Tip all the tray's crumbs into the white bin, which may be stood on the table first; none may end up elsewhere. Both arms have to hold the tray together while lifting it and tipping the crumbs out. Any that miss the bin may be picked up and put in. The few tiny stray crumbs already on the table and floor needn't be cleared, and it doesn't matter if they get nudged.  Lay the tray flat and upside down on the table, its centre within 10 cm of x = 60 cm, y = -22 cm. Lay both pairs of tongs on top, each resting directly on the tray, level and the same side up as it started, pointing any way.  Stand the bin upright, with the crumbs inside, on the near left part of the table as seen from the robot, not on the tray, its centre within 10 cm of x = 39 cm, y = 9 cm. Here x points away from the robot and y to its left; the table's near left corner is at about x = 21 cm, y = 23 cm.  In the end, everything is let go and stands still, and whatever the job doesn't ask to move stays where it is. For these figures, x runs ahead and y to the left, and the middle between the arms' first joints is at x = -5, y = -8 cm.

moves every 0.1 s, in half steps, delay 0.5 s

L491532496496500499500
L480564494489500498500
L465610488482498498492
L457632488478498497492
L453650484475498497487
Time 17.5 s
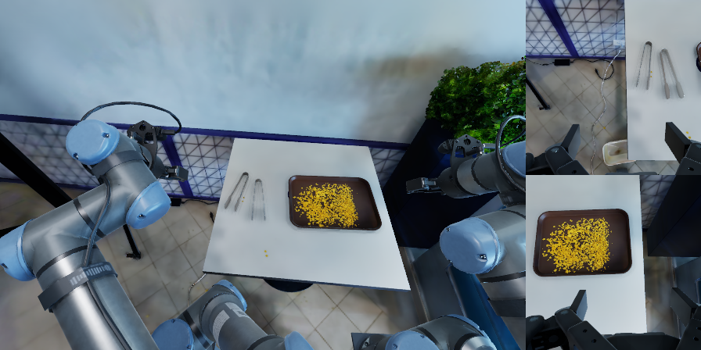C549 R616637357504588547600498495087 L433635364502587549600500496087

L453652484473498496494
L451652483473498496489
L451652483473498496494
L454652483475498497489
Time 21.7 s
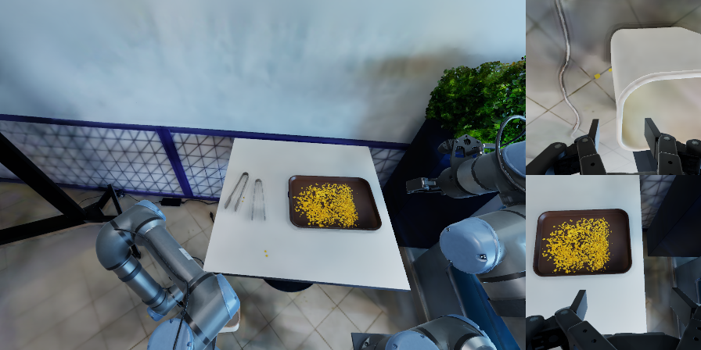C549 R616637357504588547600498495087 L412861321515590459599488510050

L499498497500500500460
L496498502502500501468
L497498501500500500483
L500500500500500500491
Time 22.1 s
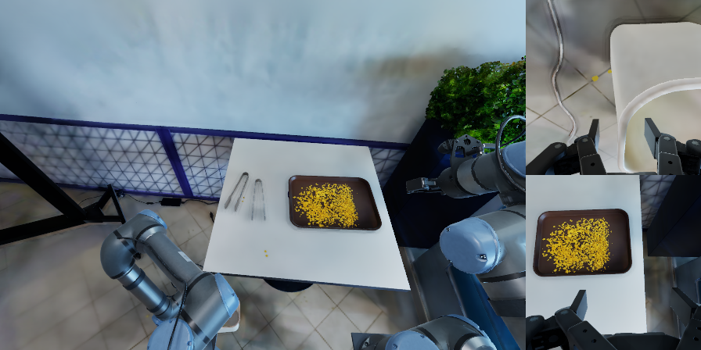C549 R616637357504588547600498495087 L414870318515590459599488510049

L499500502500500500492
L496500502501500503492
L500500500500500500492
hold
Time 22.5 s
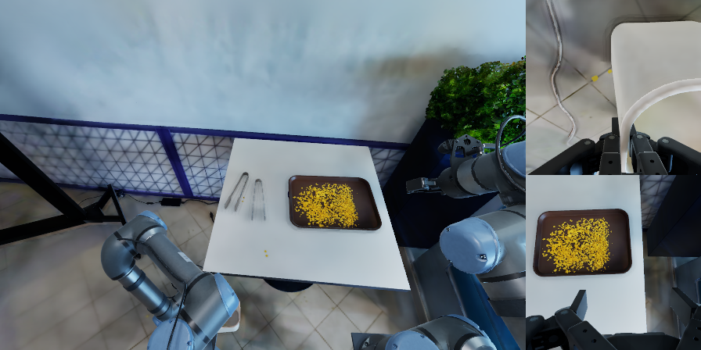C549 R616637357504588547600498495087 L414870317515590459599487510008

hold
hold
hold
L500468500
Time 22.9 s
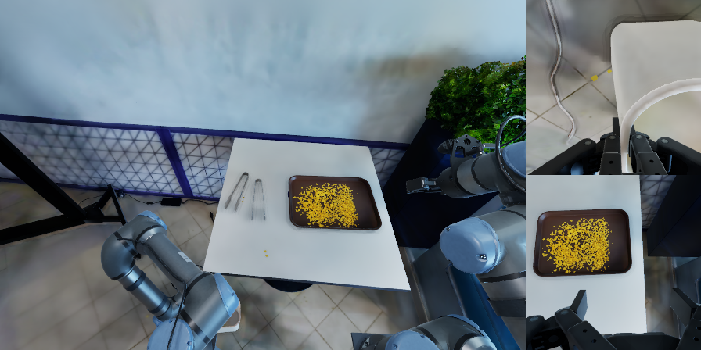C549 R616637357504588547600498495087 L413870317515590459599488510008

L500436500
L480396511
L464384521500502500492
L438370537500504500492
L426368544500506500492
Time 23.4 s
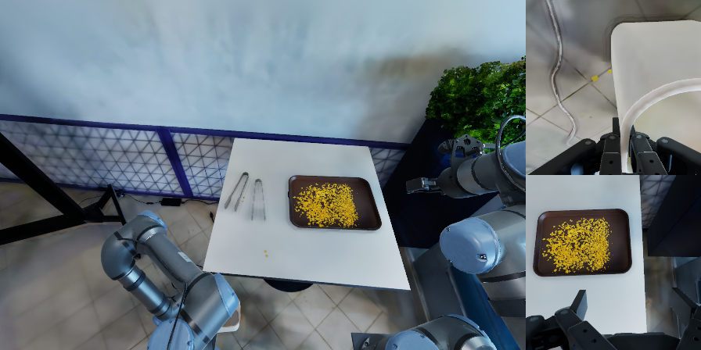C549 R616637357504588547600498495087 L413869317515590459599488509008

L415366549500508500492
L417366547500508500492
L419366546500508500492
L421364548499506502492
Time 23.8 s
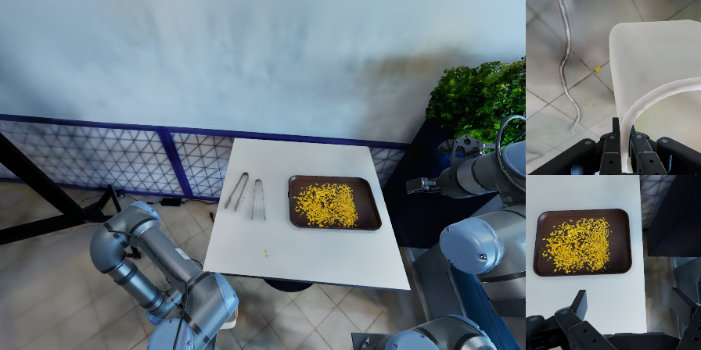C549 R616637357504588547600498495087 L408849320515590459599487508008

L428362545499506502492
L433360544502506501492
L443358544502508501492
L447356541500508500492
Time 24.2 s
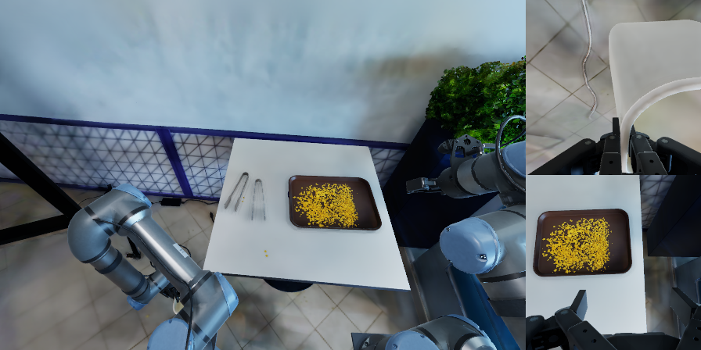C549 R616637357504588547600498495087 L393824329513590458599487504008

L456352540500506500492
L462350537500506500492
L475348536502506501492
L481346535502508501492
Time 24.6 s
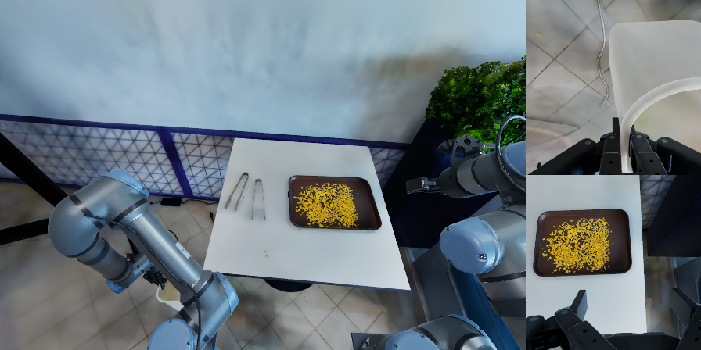C549 R616637357504588547600498495087 L381798337511590458599488500008

L487342533502506501492
L491340530500506500492
L496338531500506500492
L497338529500508500492
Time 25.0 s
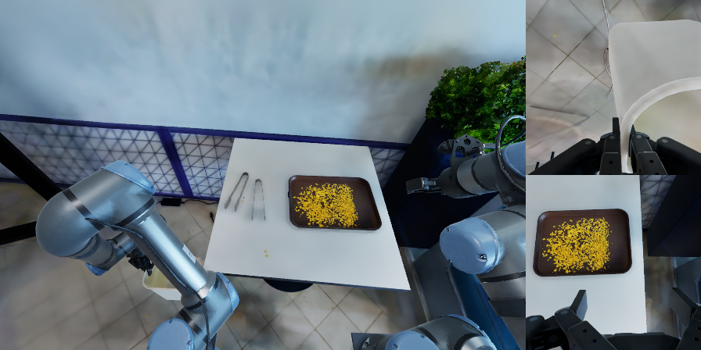C549 R616637357504588547600498495087 L374771344510590457599487496008

L497338529501506503492
L497340529499506502492
L497338529502506501492
L497338529500506500492
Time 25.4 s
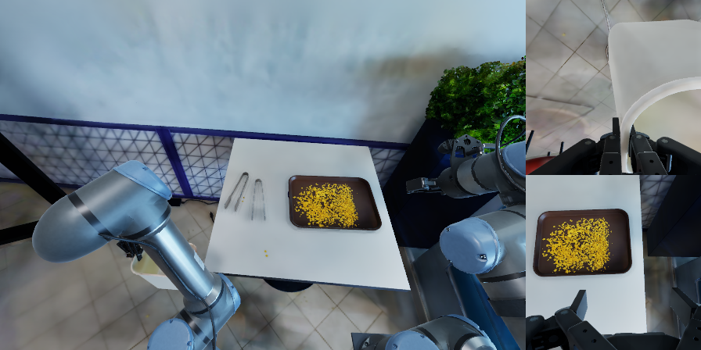C549 R616637357504588547600498495087 L372742349508590457599487493008

L501340527502506501492
L504346529500506500492
L515360527500506500492
L525372527500506500492
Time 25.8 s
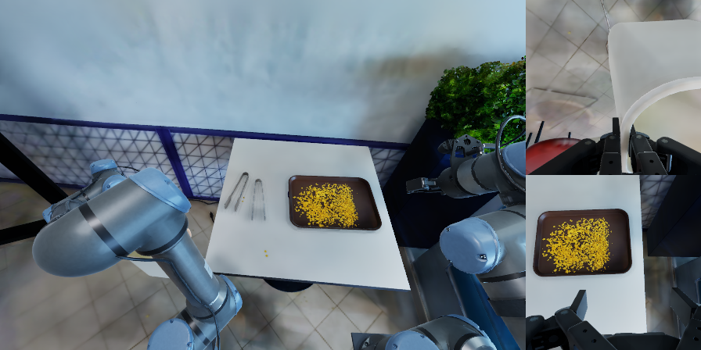C549 R616637357504588547600498495087 L372713354506590456599488489008

L542392524502506501492
L552404524502506501492
L570426522500506500492
L583440521500506500492
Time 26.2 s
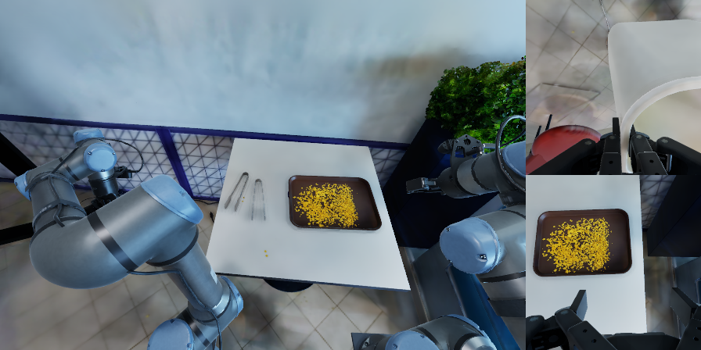C549 R616637357504588547600498495087 L372684359505590456598487485008

L600462518500506500492
L610474517502506501492
L628496515500506500492
L639510513500506500492
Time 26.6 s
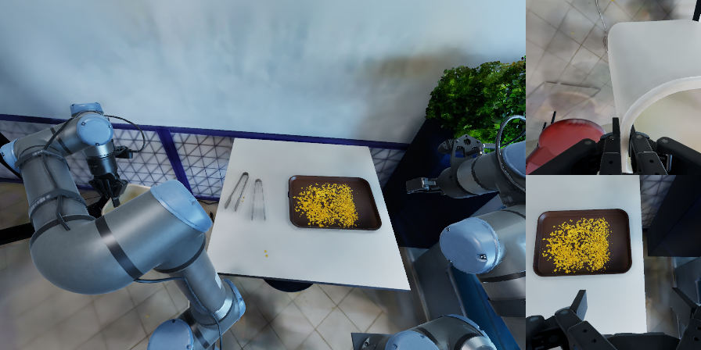C549 R616637357504588547600498495087 L381666363503590456598488482008

L652526512500506500492
L656532510
L660536511500506500492
L659536510
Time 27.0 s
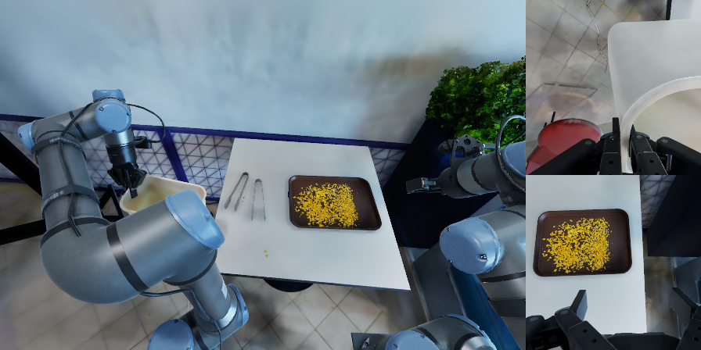C549 R616637357504588547600498495087 L401661366501590456597488478008

L644540509500506500492
L626546507
L577556505
L539564503500502500492
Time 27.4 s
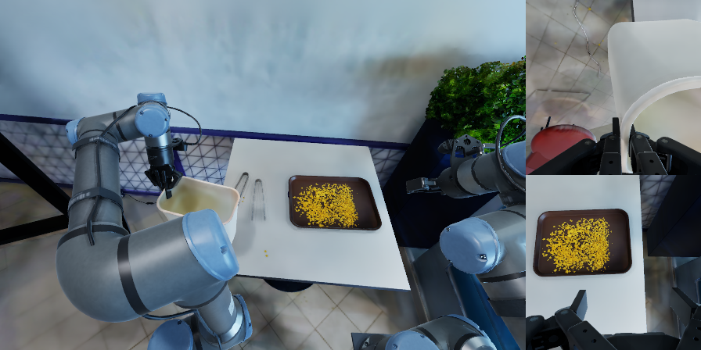C549 R616637357504588547600498495087 L429667369500590456596488475008

L507558500
L504548501
L500526500
L500512500
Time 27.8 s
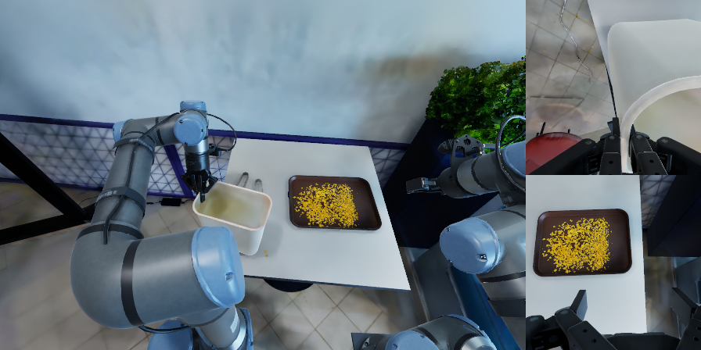C549 R616637357504588547600498495087 L452674370499590456595488472008

hold
hold
R504514512499498504500 L500502500500500500532
R505528525496498509500 L500500500500500500532
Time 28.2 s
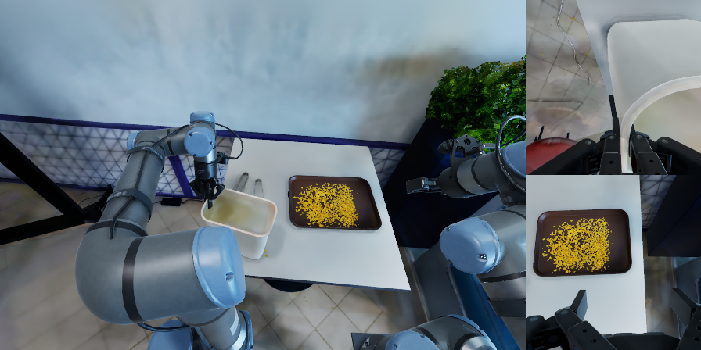C549 R616637357504588547600498495087 L453683370498590457595488472008

R509550543493496517492 L501474513500500500532
R511560551491496520492 L501448527500500500520
R514574561490494525487 L510426553501498496507
R513578565490494525494 L517424567501496491500
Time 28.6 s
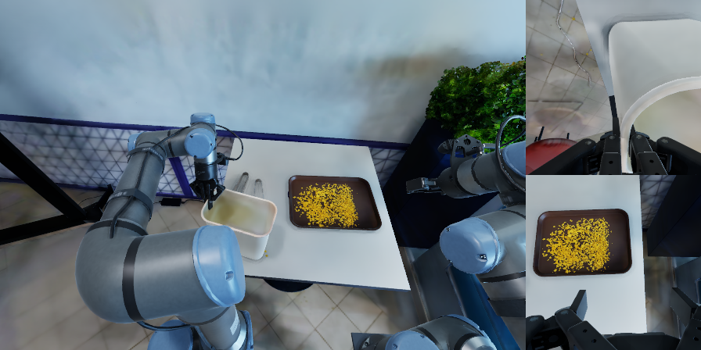C549 R616637358503588547600499495087 L453683370498590456595488472008

R516582569489494526488 L535434597502492480500
R517580567489494526493 L549446616502488472500
R517580567489494526488 L565472625502484465500
R516578569491494528494 L574490619504484466500
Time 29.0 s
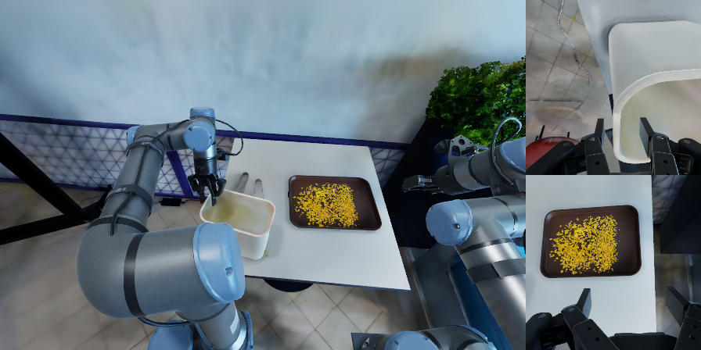C549 R618647366491590542599511498079 L454676374499590456595488472040

R514580571489494526489 L589526600503486468500
R517578570489494526494 L602550588502488472500
R516578569489494526488 L613572573502488472495
R517578570491494528493 L617578571504488473495
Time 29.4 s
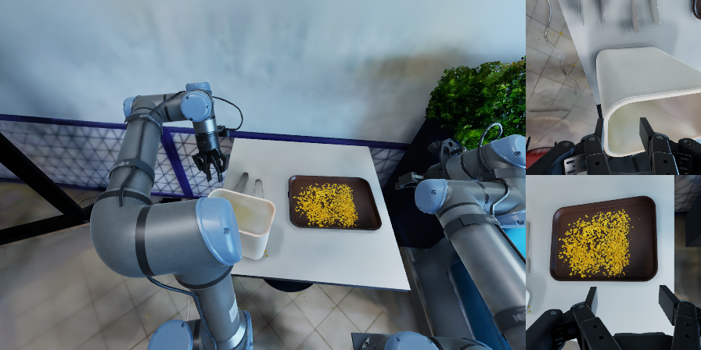C549 R621662379474590535596528500067 L462665394516589458594473478040

R516580569491494528488 L617584566504488473493
R516580569491494528494 L617586566503488475500
R517580567488494528488 L615584565501488474495
R516580569488494528494 L617584566501488474500
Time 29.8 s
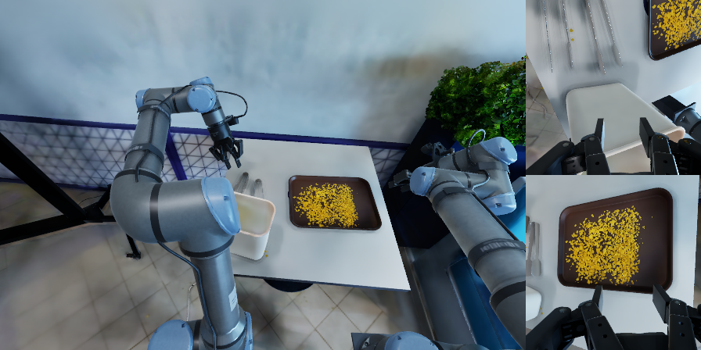C549 R624677391458586528590544502056 L480673411537585462588455485040

R517580567489494526488 L617584566501488474495
R516580569489494526494 L616584568503488475500
R516574565490494525489 L614582567503488475500
R515570559490496525495 L614580567503488475500
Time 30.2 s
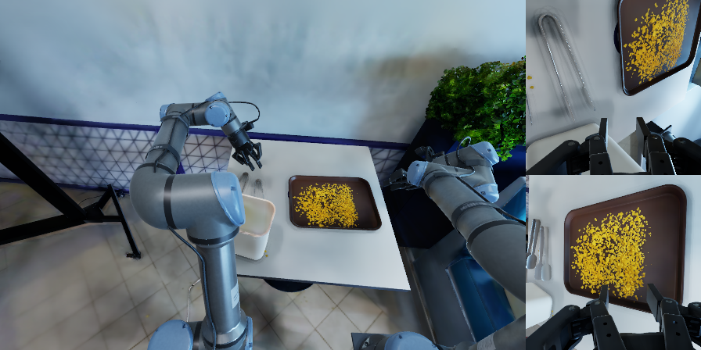C549 R626691404442579521581559502043 L501688423553578467580441491032

R513556545494496520493 L596568554503490478500
R510546538494496515500 L579556544502492482500
R505524521497498508500 L542528524501496491500
R502512508 L519512511
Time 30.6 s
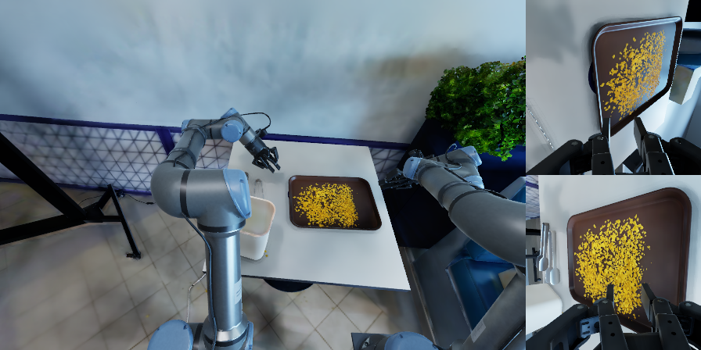C549 R629705417429569513569572500031 L522704435568568472570429496027

hold
hold
hold
R514520497 L487518498
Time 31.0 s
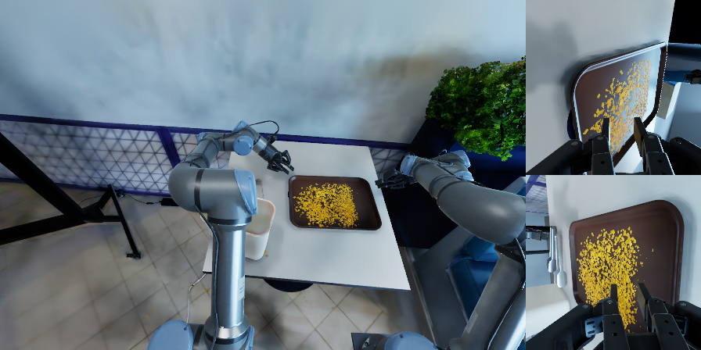C549 R631714424422562509562579499024 L537715443576560477562421499027

R526540494 L475538495
R538562490 L464560492
R538566490 L463564494502500501500
R526564494 L476560496
R511558498502502501500 L489552498
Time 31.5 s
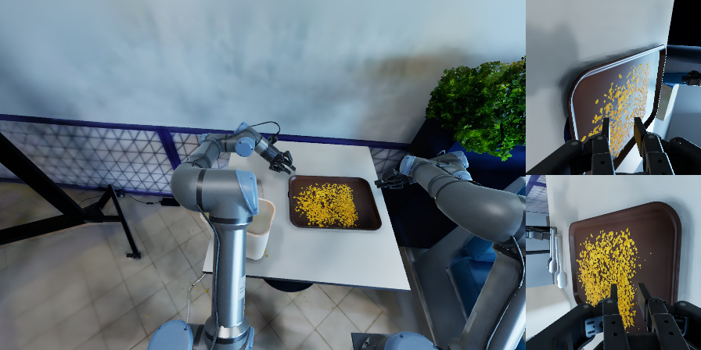C549 R631715424422561509562579498024 L537715443576560477562421499027

R493544500 L508540498
R486534500 L516530499
R477522499 L524520497
R473520501 L526516498
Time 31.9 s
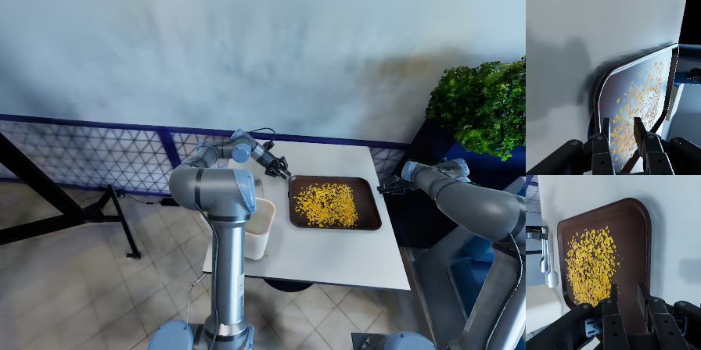C549 R638726422422561509561579498024 L531726442576561477562422498027

R471516500 L528514498
R472514502 L527514499
R484510499498498499476 L516508501500498500473
R494506501500498500476 L504504501500498500473
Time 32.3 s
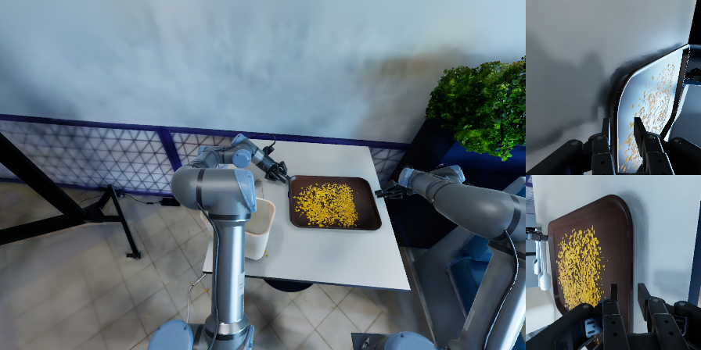C549 R636732423421561511561579499024 L533732442576561477562422498027

R503502499500500500476 L497500501500500500473
R504502501502500501493 L497496498498502499490
R502502501500500500493 L497496501500500500492
R503502499500500500493 L497498501500500500492
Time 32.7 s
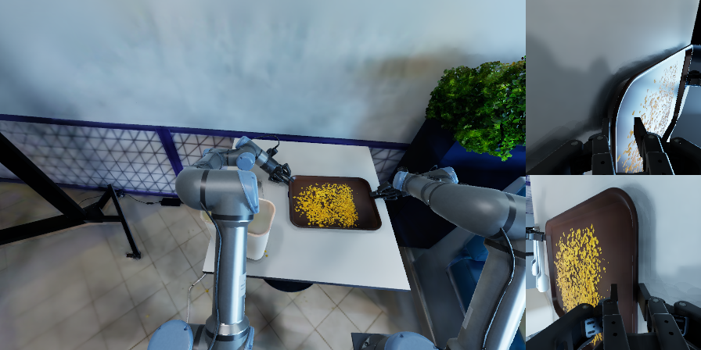C549 R631734423421561510561579499023 L538734442576561477562422498027

L499500502500500500492
hold
hold
hold
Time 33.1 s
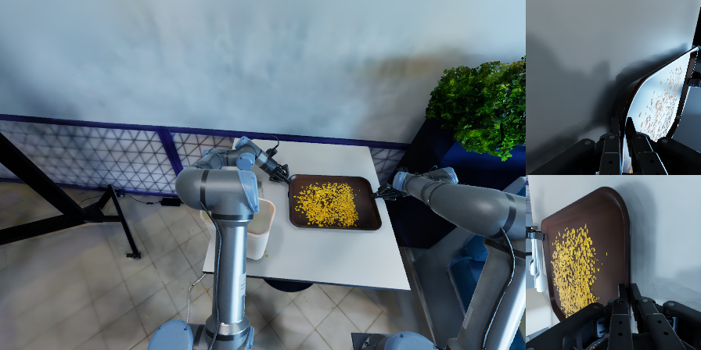C549 R632734422422561510562579499007 L537734442576561477562422498009

hold
R502472501 L497472501
R502446501 L497444501
R492406502 L488404499
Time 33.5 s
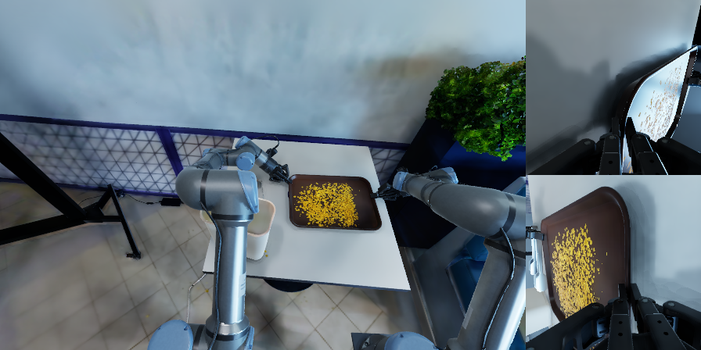C549 R632735422422561510562579499007 L537735442576561477562422498009

R482388502500498500493 L478386497503498499492
R462370503500496500493 L457368492503496499492
R452366503500494500493 L443362487501494498492
R442362504 L434360483500494500492
R442360504500494500493 L434360483500494500492
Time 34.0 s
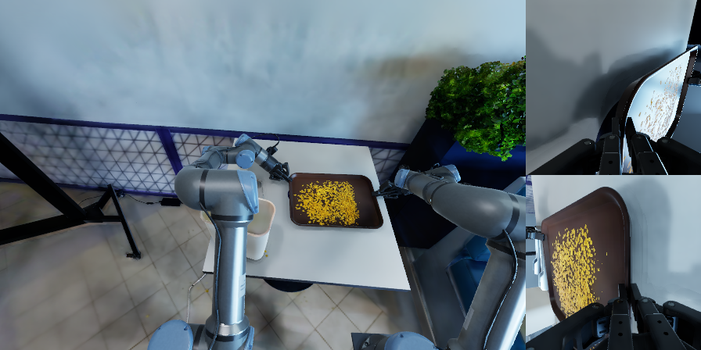C549 R632727422422561510562579498007 L537727442576561477562422499009

R440360502 L434362483500494500492
R440360502500494500493 L434360483500494500492
R436368505501492498493 L429370480501492498492
R431374506502490497493 L421380477504490498492
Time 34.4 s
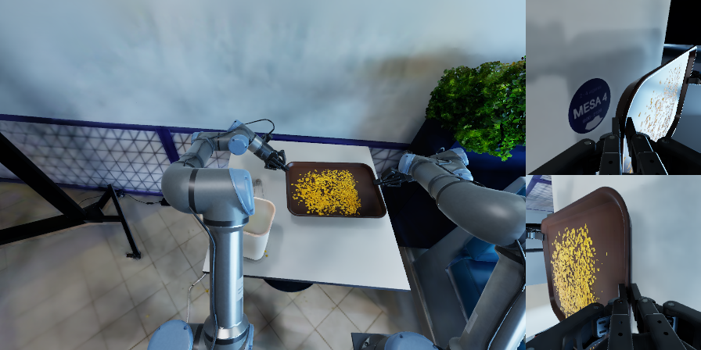C549 R624703423421561508562579500007 L528703440577560479562421500009

R420392510503488495493 L409402469505488496492
R412404512505486493493 L403418465506486495492
R398422517507482493493 L391444454507482493492
R390430519510480490493 L384458449508478491492
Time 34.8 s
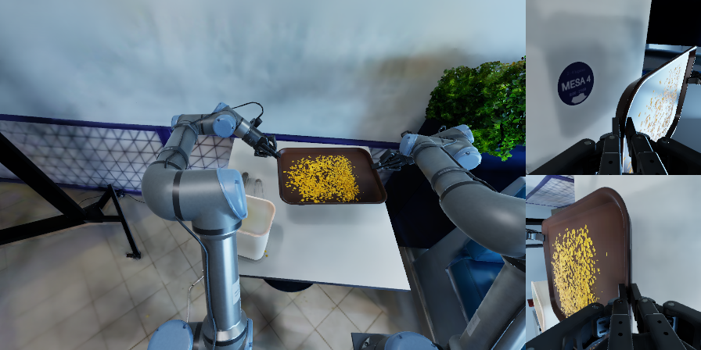C549 R613678423421561505562579502007 L516679436578560482562421503009

R375446523512476489493 L373484441511474488492
R366454525514472487493 L368498438514472487492
R356466525514470487493 L364514433514472487492
R352472524513470485493 L365518431514472487492
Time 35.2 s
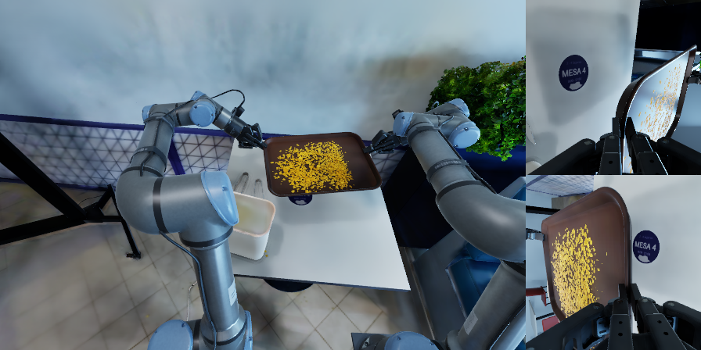C549 R597660426423564499564576510007 L499663430581558491559419505009

R372478521512476486493 L386520441512474489492
R391480517510480490493 L406516450511478491492
R443490509505490493493 L450508473506488495492
R478498504 L476502489
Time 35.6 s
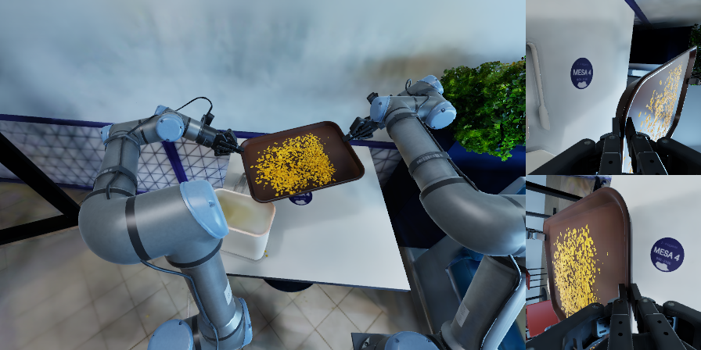C549 R572651430429570492566570527007 L476662419585552509551414509008

R504504501
R504502501
hold
hold
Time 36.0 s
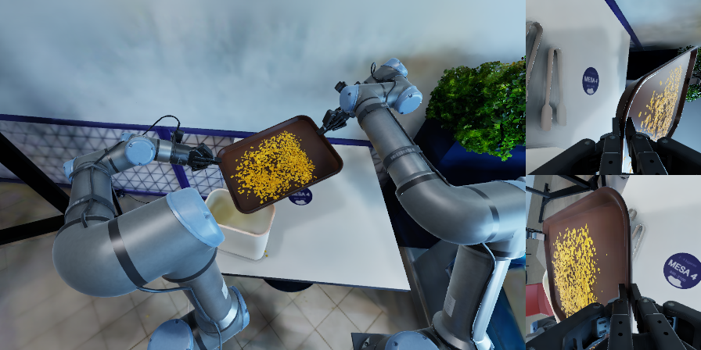C549 R551647433435575488566564541007 L458666410586545524544411509008

hold
hold
hold
hold
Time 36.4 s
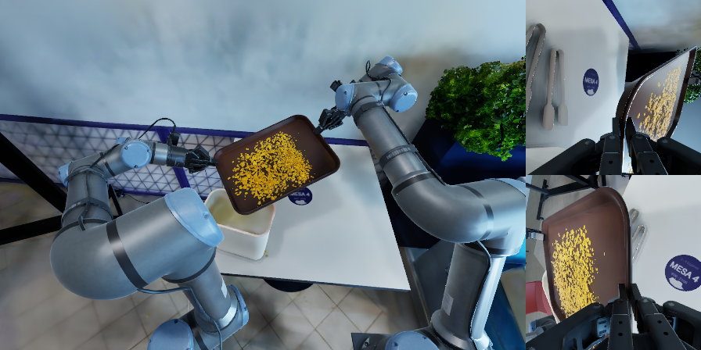C549 R551647433435575488566563540007 L458666409586545524544411509008

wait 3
R498484496505500496493 L497496498504500498492
R491470492508500491493 L493494495506500495492
R486456488512498489493 L490494493511498491492
R485454487512498489493 L490496493511498491492
R486454485513500492493 L493496493512498489492
R487454484511500491493 L495494494511500491492
R489456485513500492493 L496494495511500491492
R489458485511500491493 L495496497511500491492
R490460483513500492493 L495496497510500492492
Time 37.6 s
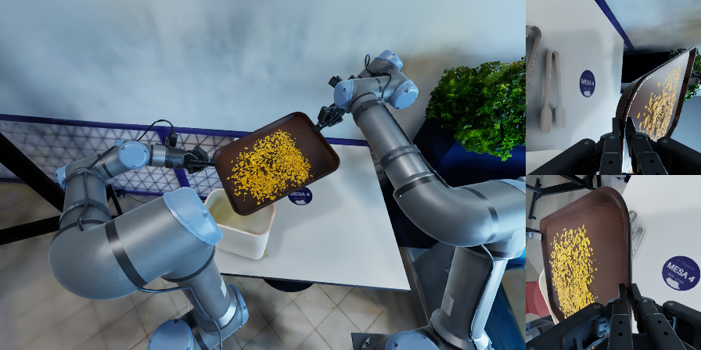C549 R549641431440579491569557545007 L457665409588539527540408505008

R490464483510500492493 L496496495510500492492
R490466486512500494493 L498496496509500494492
R490470486509500494493 L495496497509498494492
R490472486509500494493 L495498497507498493492
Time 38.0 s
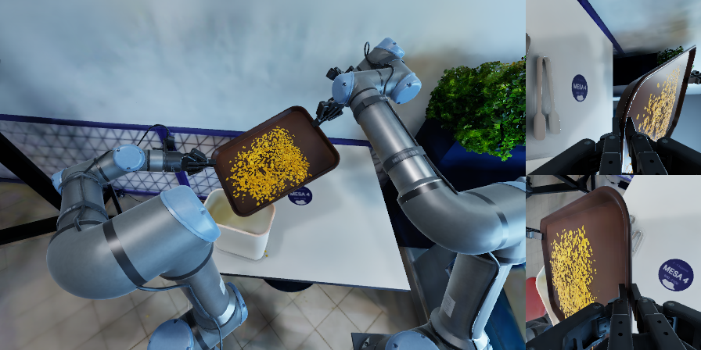C549 R547633428444583498572550548007 L456664408590532529534406497008

R490472483509500494493 L495496497507500493492
R490470483509500494493 L497496498509500494492
R490470483509500494493 L497494498509500494492
R489472485509500494493 L497496498509500494492
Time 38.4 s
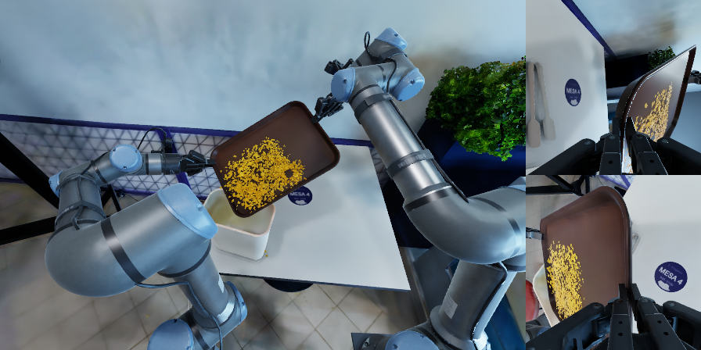C549 R545627426448585503574543551007 L456663407591527531531405492008

R490470483509500494493 L498496496507500493492
R490472483509500494493 L495496497508500496492
R490472483509500494493 L495494497509500494492
R488472482509500494493 L495494497509500494492
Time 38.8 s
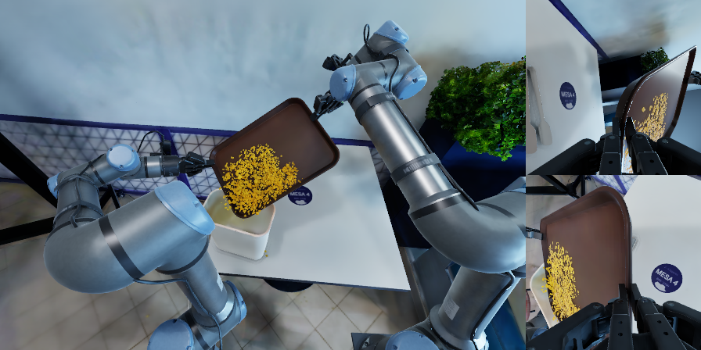C549 R543623423451587507576538554007 L455663406592521533527405487008

R490472483509500494493 L497494498509498494492
R490474483509500494493 L497496498509498494492
R491474482509500494493 L497496498509500494492
R489474480511500495493 L497496498507500493492
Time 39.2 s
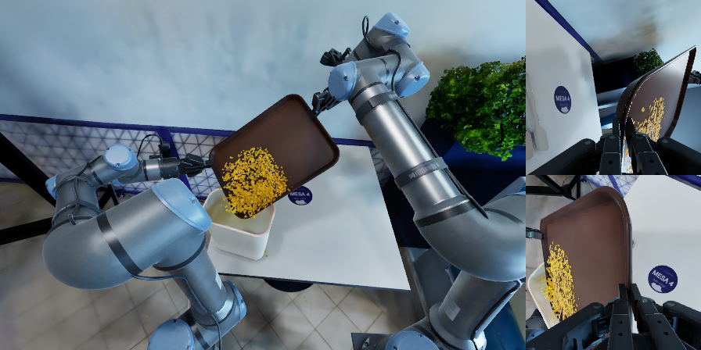C549 R541618420455588512577532555007 L455662405593516533523405482008

R489472480511500495493 L497494498508500496492
R488472482511500495493 L497494498509500494492
R488472482509500494493 L497496498509500494492
R486472481509500494493 L497496498509500494492
